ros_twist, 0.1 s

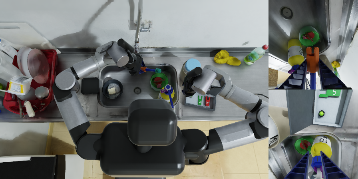R 331 -261 244, 21 0 -98, -97 12 -21, 29. L 448 -28 261, 13 -46 -88, 93 -26 27, 28. Camera -18 29 1218, 33 0 -94, -1 -100 0

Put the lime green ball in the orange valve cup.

right_twist: {linear: {x: -0.045, y: -0.101, z: -0.129}, angular: {x: -0.69, y: 0.34, z: 0.71}}
right_gripper: {position: 0.028}
left_twist: {linear: {x: 0.000, y: 0.000, z: 0.000}, angular: {x: 0.00, y: 0.00, z: 0.00}}
left_gripper: {position: 0.000}
